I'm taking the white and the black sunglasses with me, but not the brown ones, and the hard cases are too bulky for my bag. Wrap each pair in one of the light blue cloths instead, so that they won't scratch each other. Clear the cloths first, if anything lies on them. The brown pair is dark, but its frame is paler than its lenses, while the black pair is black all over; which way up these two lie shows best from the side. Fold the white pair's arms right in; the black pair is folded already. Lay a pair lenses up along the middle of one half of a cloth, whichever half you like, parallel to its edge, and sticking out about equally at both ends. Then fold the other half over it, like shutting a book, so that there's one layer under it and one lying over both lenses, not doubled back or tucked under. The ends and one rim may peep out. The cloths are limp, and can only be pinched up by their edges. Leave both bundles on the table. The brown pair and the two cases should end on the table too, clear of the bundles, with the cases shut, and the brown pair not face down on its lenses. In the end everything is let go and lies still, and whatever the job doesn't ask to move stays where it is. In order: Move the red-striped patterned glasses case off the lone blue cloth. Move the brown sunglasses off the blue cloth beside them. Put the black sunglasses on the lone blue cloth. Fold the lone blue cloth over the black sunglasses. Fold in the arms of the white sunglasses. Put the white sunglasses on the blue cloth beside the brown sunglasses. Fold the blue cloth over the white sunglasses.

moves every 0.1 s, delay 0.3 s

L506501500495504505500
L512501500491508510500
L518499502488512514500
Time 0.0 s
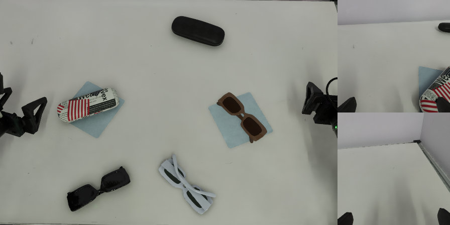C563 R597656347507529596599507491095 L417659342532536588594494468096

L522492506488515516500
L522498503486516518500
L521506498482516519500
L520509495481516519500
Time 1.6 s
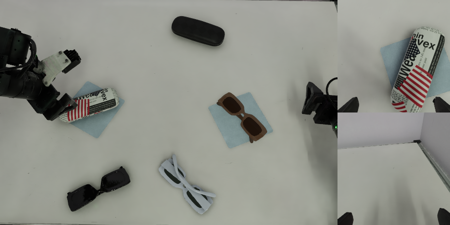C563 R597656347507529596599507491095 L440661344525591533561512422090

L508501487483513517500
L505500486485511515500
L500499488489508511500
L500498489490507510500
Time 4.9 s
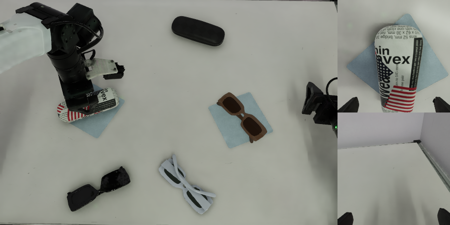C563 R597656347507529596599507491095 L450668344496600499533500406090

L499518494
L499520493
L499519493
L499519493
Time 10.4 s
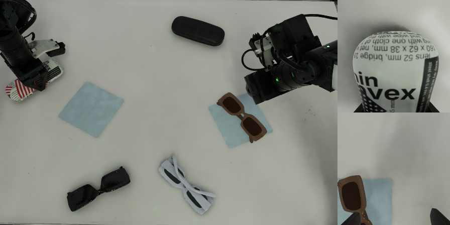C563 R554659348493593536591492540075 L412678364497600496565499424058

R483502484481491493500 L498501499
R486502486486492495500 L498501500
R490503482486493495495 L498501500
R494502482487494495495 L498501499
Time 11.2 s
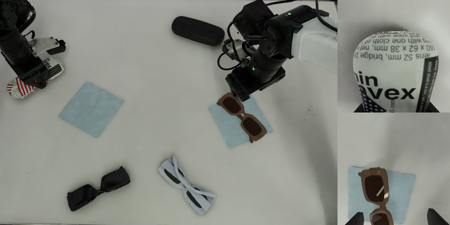C563 R546661346498599512586496551071 L412678365498600497564499424058

R493501485490494496500
R496500486492495497500
R499500486493496497500
R500499488494497498500
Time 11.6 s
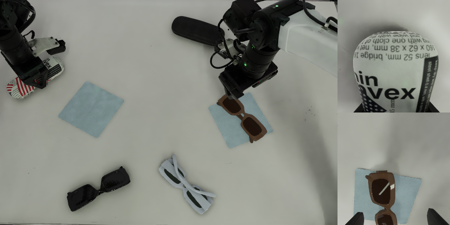C563 R543661346499600506584498554071 L412678365498600497564499424058

R499499490495497498500
R499499491496497499500
R499500492497498499500
R499500494498498499500
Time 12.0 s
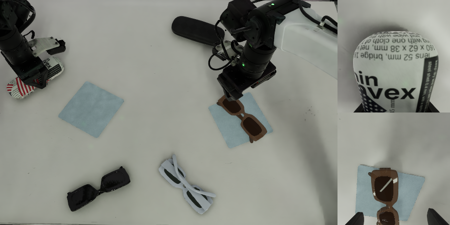C563 R543661345500600503583498555071 L412678365498600497564499424058

R500500497
hold
hold
hold
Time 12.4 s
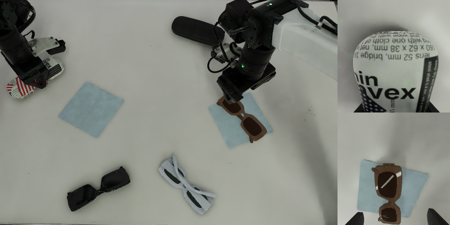C563 R543661342501600500582499557071 L412678365498600497564499424058

hold
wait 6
R497512497 L500501499500500500516
R494524494 L500501499500500500516
R495536492 L501499500500500500512
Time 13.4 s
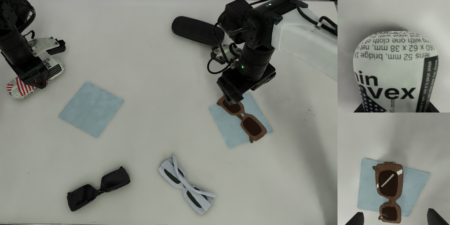C563 R543661342501600500582499558071 L412678365498600497565499424058

R496541492 L505495500
R497533497 L507480499
R498525501 L508465498
R498519501 L508450498
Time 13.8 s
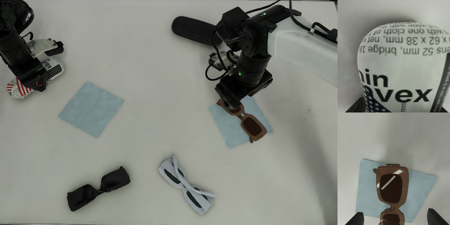C563 R542668340502600499581499559071 L410679365497600496565499424072

R499512499 L507453500
R501512497 L515456487502502499500
R502513495 L523461474501503500500
R502514495 L527462469502504499500
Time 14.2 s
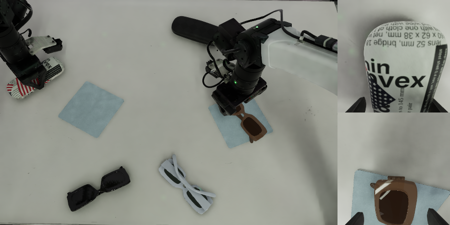C563 R541674341501600501581499559071 L410674365497600496565499424072

R502513494 L534465466503504499500
R502510494 L535472465504504499500
R503508494 L535479463503503499500
R503507494 L529483474504501499500
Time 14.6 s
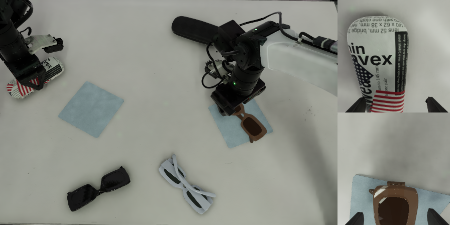C563 R541675342500600501581499559071 L415668358496600494562498422072

R503507493 L529482476505501498500
R503507493 L529483475506501498500
R502505494 L532483467505502498500
R500502497 L530482474505502498500
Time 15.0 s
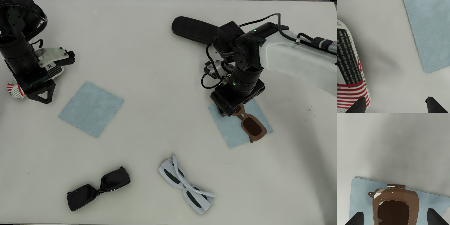C563 R541676342500600501581499559071 L423667348495600493559497420072

R499500499500500500495 L531482475506501498500
R500500500500500500495 L530485473505500498500
R500499500500499500492 L532487465504501498500
R501499500500500500492 L528485472504501498500
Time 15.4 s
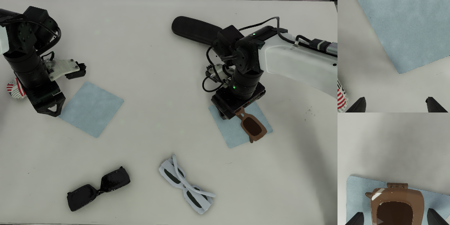C563 R541678340501600500582499558069 L431666339495600494556498417072

R501499500500500500492 L528485473504501497500
R500499500500500500492 L528486472504500497500
R500499500500500500492 L531488464503501497500
R500499500500500500492 L527487469503501497500
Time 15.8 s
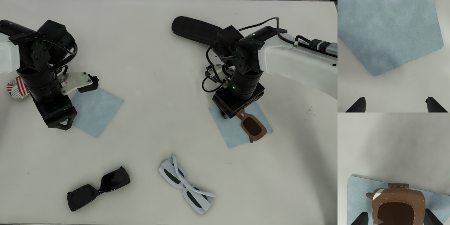C563 R541678340501600500582499558058 L439665330494600495553499415072

R500499500500500500492 L528486470504501497500
R500499500500500500492 L528487469503500497500
R500499500500500500492 L530488464503500497500
R500499501500500500492 L526489469502501497500
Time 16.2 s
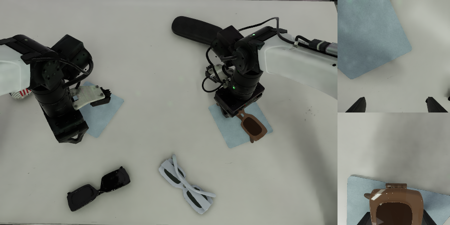C563 R541678340501600500582499558047 L447664320494600495550499414072

R500499501500500500495 L526488469502500497500
R500499501500500500495 L526489468502500497500
R499499501500500500506 L528489464502500497500
L524489466502501497500
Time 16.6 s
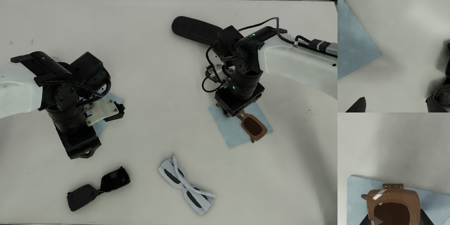C563 R541678340501600500582499558046 L455664312493600496547500412072

L521489471502500497500
L517489476502498497500
L516490478502498497500
L514490479501499497500
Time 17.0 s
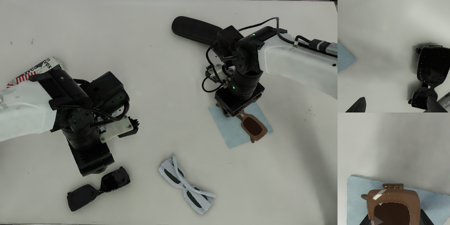C563 R541678340501600500582499558046 L462664303493600497544500410072

L512490482501500497500
L510490485501499497500
L509489487501499497500
R501501499 L509489487501500497500
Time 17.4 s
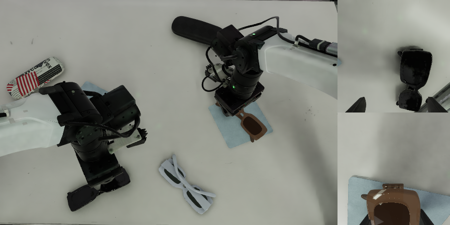C563 R541677341501600500582499558046 L466664298493600497545501411072

L509489487501500497500
L510489487501500497500
L509489489501500497500
L507489492501500497500
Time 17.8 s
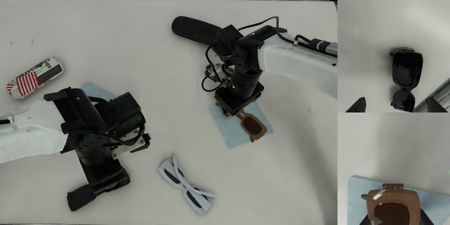C563 R541677340502600500582499558046 L467664296493600497545501410073

L505489494501499497500
L505489495501499497500
L505489495501500497500
L505489495501500497500
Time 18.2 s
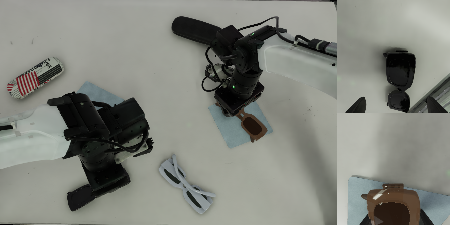C563 R541677340502600500582499558046 L468664294493600497544501410073

L504489496501500497500
L504490498501500497500
L502493499
L501497499
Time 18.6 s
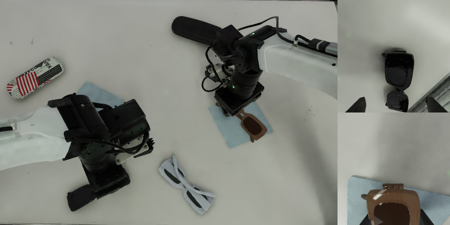C563 R541677340502600500582499558046 L469663293494600498544501410073

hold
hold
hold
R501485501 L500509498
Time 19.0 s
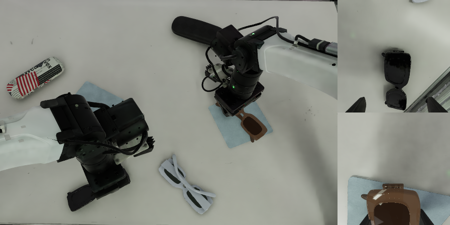C563 R541677340502600500582499558046 L470661293496600499545501411073

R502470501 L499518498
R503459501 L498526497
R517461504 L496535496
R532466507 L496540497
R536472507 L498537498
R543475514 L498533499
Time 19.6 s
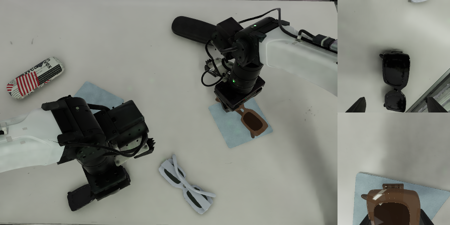C563 R540671342502600500582499558046 L469664293496600499545501410073

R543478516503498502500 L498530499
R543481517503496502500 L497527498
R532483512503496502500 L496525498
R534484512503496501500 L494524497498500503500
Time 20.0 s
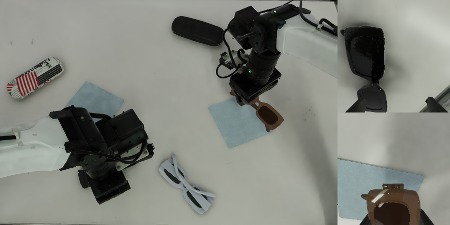C563 R552668345503600497583499555046 L470669293498600500545501410073

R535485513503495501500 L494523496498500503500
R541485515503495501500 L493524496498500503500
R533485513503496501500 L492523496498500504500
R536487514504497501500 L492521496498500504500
